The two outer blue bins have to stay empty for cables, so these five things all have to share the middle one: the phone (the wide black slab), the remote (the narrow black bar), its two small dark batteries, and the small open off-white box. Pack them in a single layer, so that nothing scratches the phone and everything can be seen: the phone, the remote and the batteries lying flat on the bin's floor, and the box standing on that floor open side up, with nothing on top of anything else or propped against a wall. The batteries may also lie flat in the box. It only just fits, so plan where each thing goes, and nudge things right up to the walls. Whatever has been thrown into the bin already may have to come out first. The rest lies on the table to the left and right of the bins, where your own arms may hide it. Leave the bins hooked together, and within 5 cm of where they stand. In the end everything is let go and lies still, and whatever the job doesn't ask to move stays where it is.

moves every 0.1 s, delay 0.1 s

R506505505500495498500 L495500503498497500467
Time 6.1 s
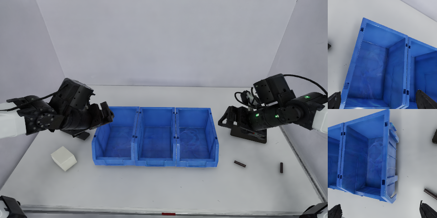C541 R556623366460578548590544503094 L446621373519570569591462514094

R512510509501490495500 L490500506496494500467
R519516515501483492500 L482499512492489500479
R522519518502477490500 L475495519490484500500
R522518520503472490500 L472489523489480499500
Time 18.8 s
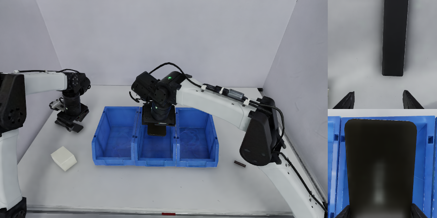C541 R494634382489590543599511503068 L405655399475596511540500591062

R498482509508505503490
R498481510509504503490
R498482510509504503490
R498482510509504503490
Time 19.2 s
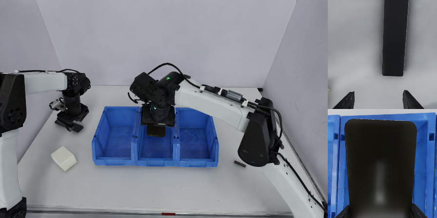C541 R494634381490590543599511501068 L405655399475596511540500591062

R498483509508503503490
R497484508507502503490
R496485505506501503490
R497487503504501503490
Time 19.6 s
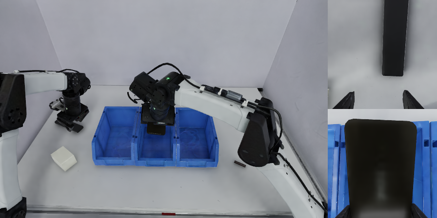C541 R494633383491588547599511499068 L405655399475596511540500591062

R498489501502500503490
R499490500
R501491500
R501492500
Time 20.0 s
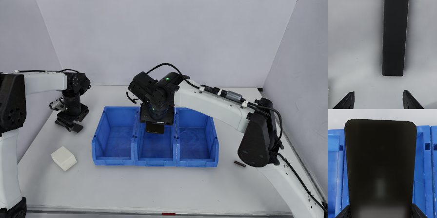C541 R493632384490586550599512499068 L405655399475596511540500591062

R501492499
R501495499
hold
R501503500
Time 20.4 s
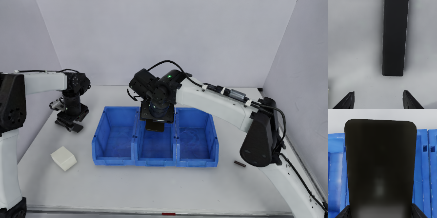C541 R493629384489586551599514499068 L405655399475596511540500591062

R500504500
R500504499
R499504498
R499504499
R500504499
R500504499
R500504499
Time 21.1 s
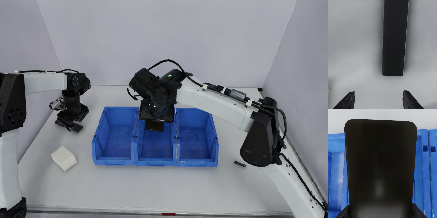C541 R493629384488586550599514499068 L405655399475596511540500591062

R500504499
R499516501497499500490 L495502506
R498528503494498501490 L490504511
R496542504491497502490 L483507519
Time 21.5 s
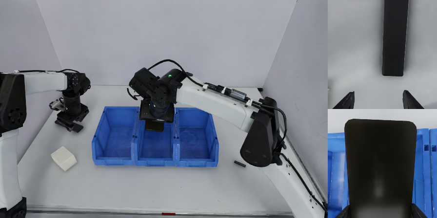C541 R492629383487586549599515500068 L405656399475596510541501591062

R495553506489496502490 L478507526501501500500
R494555508490496503490 L478503530503502500500
R492560508489495504490 L482504528504503499500
R490567506488495503490 L486506527504503499500
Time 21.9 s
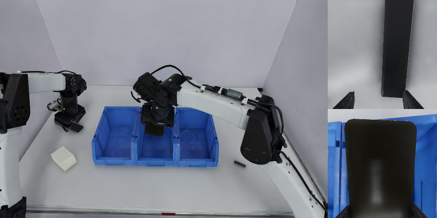C541 R492637385483589542598519500068 L398660403475596507540503592062

R490567505488494503490 L488507525504503499500
R492554502491495501490 L492504521504502499500
R495547501492496501490 L495504517504502499500
R495541501493496501490 L498504515504501499500
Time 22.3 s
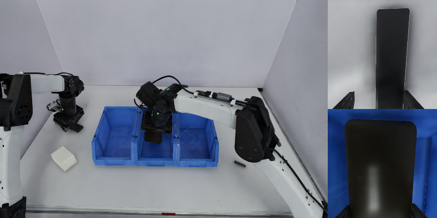C541 R490650386479592533598522501068 L395664407475597507541504591062

R496540502493496501490 L500506514504501499500
R499538501494497500490 L499505512504501499500
R500536502495498499490 L499505511503501499500
R499531503496498499490 L499505509503501500500
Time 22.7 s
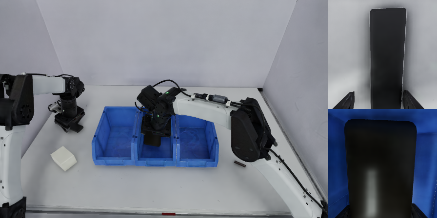C541 R489656387477593528597524502068 L395666408475596509542502591062

R499530502497498499490 L499506507
R500531503497498499490 L499505505
R500528505 L498503504
R500525506 L498502503
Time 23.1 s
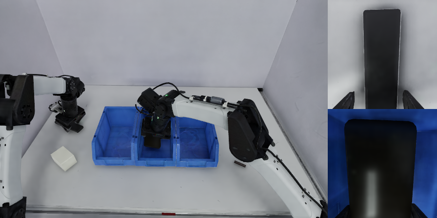C541 R489659387476593527597524502068 L395667410475596511542501591062

R500525504 L498502503
R501523504 L498502503
R501521504 L499502502
R501519504 L499501501
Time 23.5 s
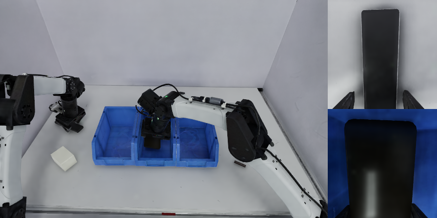C541 R489661388476594526597524502068 L395668410475596511543500590062

R501518504499499499514 L498500501
R501518504499499499506
R501517503
R502515499
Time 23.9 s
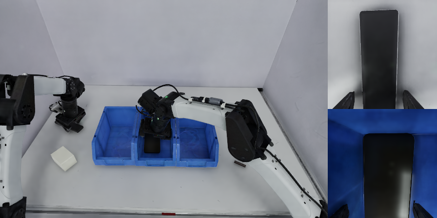C541 R488662389475593527597525503076 L395668410475596511543500590062

R502512496498499498500
R502508495
R502506495
R502505496
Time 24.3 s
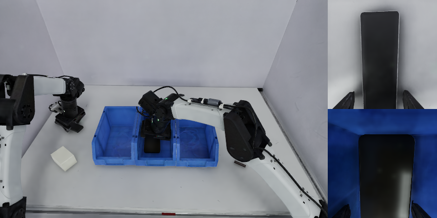C541 R488664390475593527597525503074 L395668410475596511543500590062

R502505497500500499500
R502505497502500499467
R502504498503500499467
R501498502506500500479
R497492505507500501500
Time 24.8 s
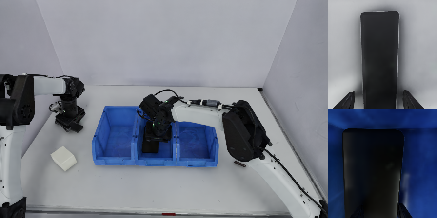C541 R490667389478594527597522503042 L395668410475596511543500590062

R497492504507500501500
R497493505507501501500
R498493504506501501500
R499493503505501501500
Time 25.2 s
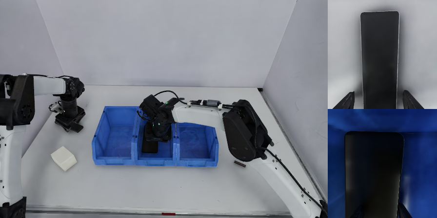C541 R490667390477593530597523504042 L395668410475596511543500590062

R499493503504500500500
R499493502504500500500
R499493502
R499493502
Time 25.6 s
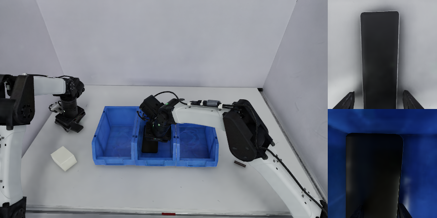C541 R490667390477592532597523504042 L395668410475596511543500590062

R500493502
R499493501
R499493501
R500493502
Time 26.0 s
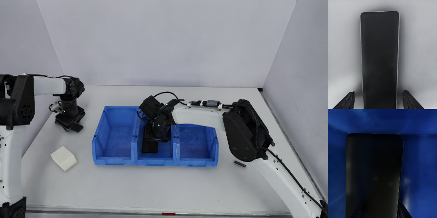C541 R490667390477592533597523504042 L395668410475596511543500590062

R500493501
R500494501
R500485501 L501500500500500500467
R500476501 L500500500500499500467
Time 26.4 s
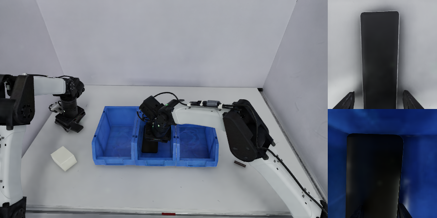C541 R490667390477592533597523505042 L395668410475596511543500590055

R500462497 L500500500500499500480
R500448494501500502500 L501500500500500499491
R498442493502500503500 L501500500500500499491
R498436490502500504500 L503493500500501499491
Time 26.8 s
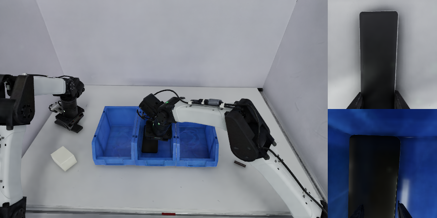C541 R490663390478592533597522505042 L395668410475596511543500590038

R498436488502501504500 L505487499
R499439485501501503500 L508481499501502499490
R501452487 L508479499
R514450483499503502500 L515459499502505499490
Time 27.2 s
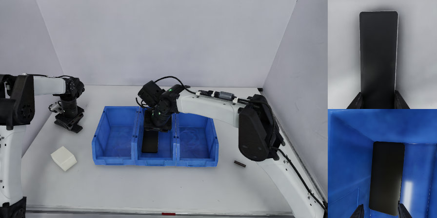C541 R489647388474589536596526507042 L394668410475596510543501590038

R528446480498504501500 L521439498503507499490
R542456479496506500500 L527427498504509498490
R549467482495507499500 L530421500507510498490
R551485484493507498500 L529426497506511498490
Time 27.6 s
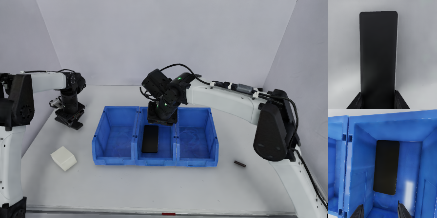C541 R494633382472589537596527506042 L398658409476596510546502589038

R542500491492506497500 L522444494504508498490
R542506492491506497500 L526454491502510498490
R541503489491505498500 L532457490502512498490
R546500485491505499500 L539453490504514497490
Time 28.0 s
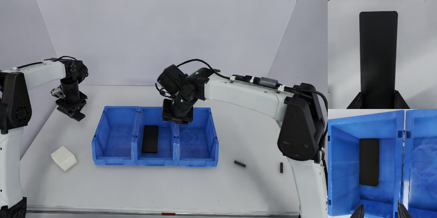C541 R508632380478591535597524500042 L404646408477596513553501585038

R536493488493505500500 L535453493506512497490
R536491489493505501500 L538456492507513497490
R537495488492504500500 L540462492507514497490
R545502484490504498500 L546466490506516497490
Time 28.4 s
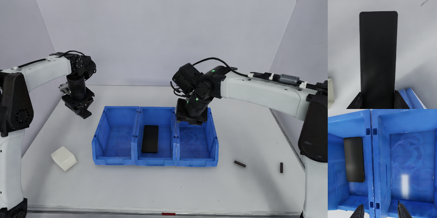C541 R520630378480592534597523494042 L415640406480597516562500578038

R539501486491503498500 L541470492506514497490
R538499485492503498500 L541473492506514496490
R538499484491503499500 L541474493507514495490
R545501482490503498500 L547474492508516495490
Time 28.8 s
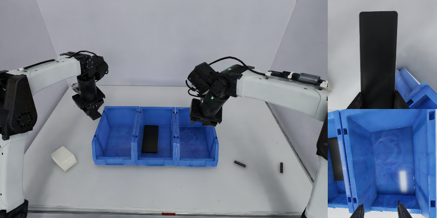C541 R532629377483594531597521488042 L427638403483597518572500569038

R538500485491503498500 L541475492507514495490
R538500484491502498500 L545478492507514495490
R538501482490502498500 L544480493507514495490
R545503480488503498500 L549480493508516495490
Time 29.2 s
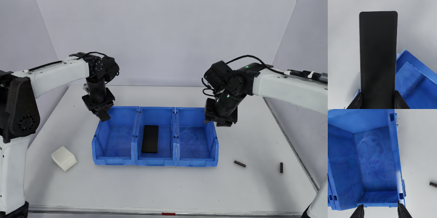C541 R544629375486595528597519483042 L438637399486597521580498560038

R538502482489503498500 L543480495508514495490
R537501482490502498500 L545481495508514494490
R537503480489501498500 L546481496508514494490
R543505478488502498500 L551481495508516494490
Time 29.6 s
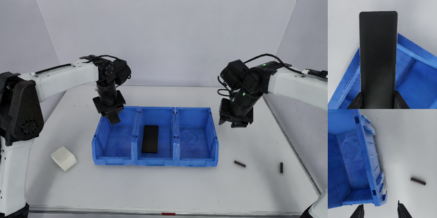C541 R556628373490596525596516478042 L449637396490597524587497549038

R537504481489502499500 L546481497507514494490
R536506480489502499500 L548484497507515494490
R535509480489501499500 L548489497505515494490
R541512478488502499500 L552493495505516495490
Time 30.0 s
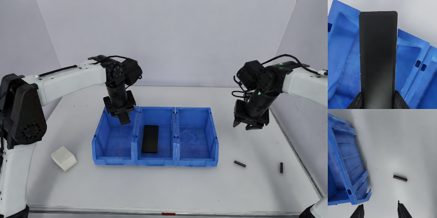C541 R568629371493598521596513473042 L461633394496596529593492537038

R534510481490502499500 L547494496504514495490
R532513481490502500500 L547493495504514495490
R531516481490501500500 L546491496505514495490
R536521481489502500500 L548490496505515495490
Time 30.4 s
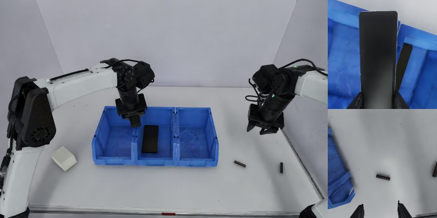C541 R580632368496599516595509469042 L473634392501595530596491525038

R529517485491502501500 L541491495504513496490
R525519487493501501500 L539491494504512496490
R524522489494500501500 L534491495503511496490
R529527489494501501500 L534491494503511496490
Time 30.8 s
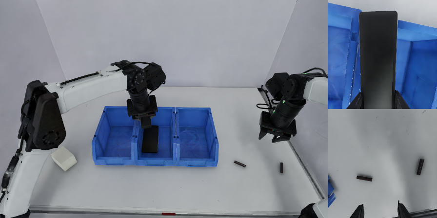C541 R591638364499600509594505465042 L484634390506594532598489514038

R524522492495502502500 L529492494502510496490
R523523493495501502500 L527493493502510497490
R521525494495501501500 L524492494502509497490
R523528493494501501500 L524491495502508497490
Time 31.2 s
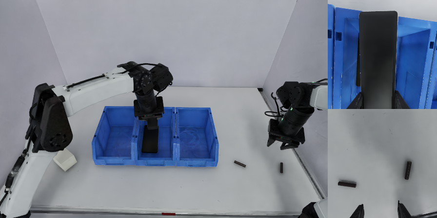C541 R600644362500600507593503462042 L490634389510594533599487507038

R517524494494501501500 L520492495502507497490
R514522495494501501500 L515492495501505497490
R512520495494500501500 L511492496501504497490
R513520493494501502500 L510492497501503497490
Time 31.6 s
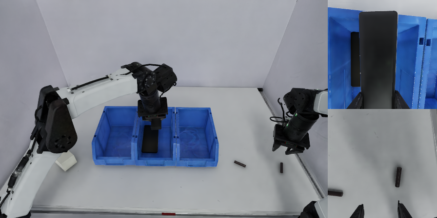C541 R606650361501600506592502461042 L493634389511594533599487503038

R512519493493501502500 L510492498502503497490
R509517493493501502500 L510492498502503497490
R504513494494501502500 L509492498502503497490
R503512493494501502500 L508493499501502497490
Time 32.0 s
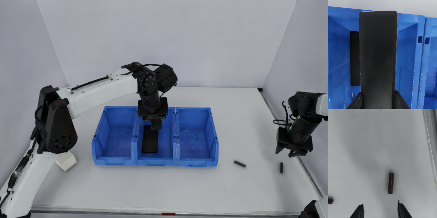C541 R610653361501600505592501460042 L494634388512594532599487502038

R504512492494501502500 L506494501501501498490
R505513491494501502500 L503495502
R506515490493502502500
R504514491493501502500 L498505500
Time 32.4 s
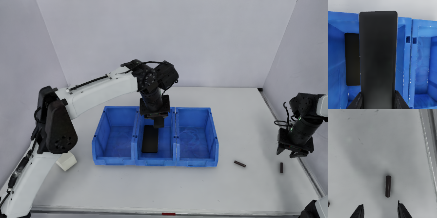C541 R612655361501600505592501460042 L496631388515593534599484500038

R502511492493501502500 L498505500
R500509492494501502500 L498505500
R499508492494501502500 L498504499
R499508492494501502500 L498503500
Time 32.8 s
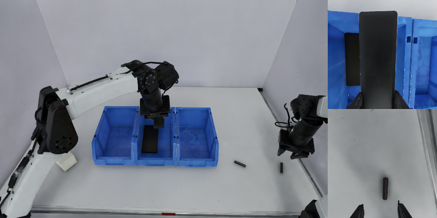C541 R613656361502600504592500460042 L496632388515593533599484500038

R499507492494501503500 L498501500
R499506492494501503500 L498501499
R498503493496501502500 L498501500
R497500496497500502500 L498501499
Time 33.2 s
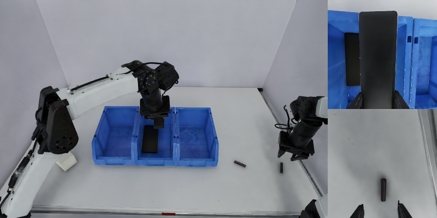C541 R613658360502600502591499459042 L496632388515593533599484500038

R496499498
R497499499
R498498501
R499498503
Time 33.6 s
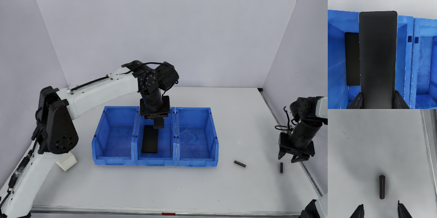C541 R613658358501600499591499459042 L496632388515593533599485500038

R499498504
R500498504
R500498504
R500499503
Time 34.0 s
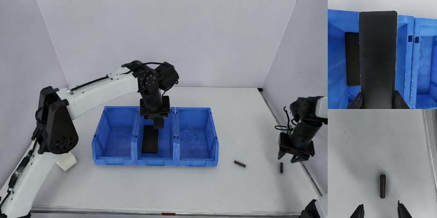C541 R613658358500600498591499459042 L496632388514593533599485500038

R500499502
hold
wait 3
R501506500 L502510501500500497490
R501513500 L505522501499501494490
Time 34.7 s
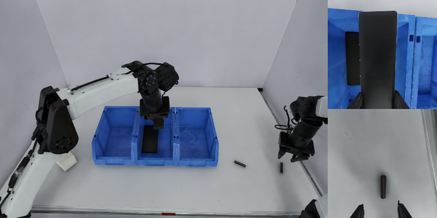C541 R613658359500600499591499459042 L496633388514594532599485500038

R502519498 L509532502499501490490
R501524497 L517525506501501483490
R501526495 L524511511504501478490
R501523495 L526502515505501476490
